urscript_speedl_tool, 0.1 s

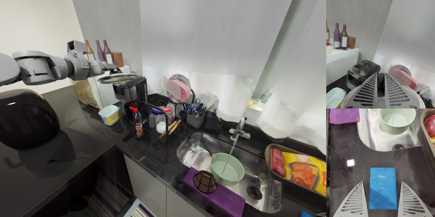R 619 691 180, -21 95 22, 73 1 68, 99. L -258 188 674, 29 27 92, 94 -27 -21, 16. Base. Camera 894, 0 54 84, 100 1 0

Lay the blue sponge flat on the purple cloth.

speedl(in_tool([-0.008, 0.000, 0.010, 0.00, 0.00, 0.00]), a=5) # right
rq_move(42) # right
speedl(in_tool([0.000, 0.000, 0.000, 0.00, 0.00, 0.00]), a=5) # left
rq_move(255) # left
set_base([0.000, 0.000, 0.00])
